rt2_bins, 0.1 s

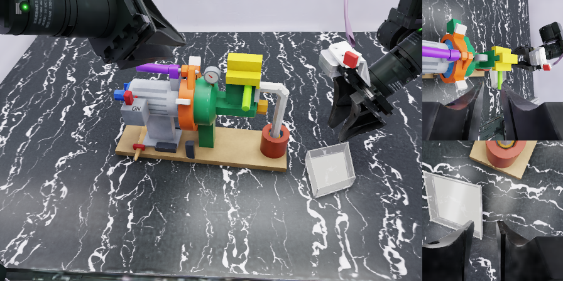R 311 -204 69, -20 68 -71, 95 30 3, 32. L 268 76 264, 74 -50 -45, -6 -72 69, 25. Camera -104 -8 483, 67 5 -74, 6 -100 -2

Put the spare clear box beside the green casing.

0 128 128 128 128 128 128 165 128 128 128 128 128 128 186
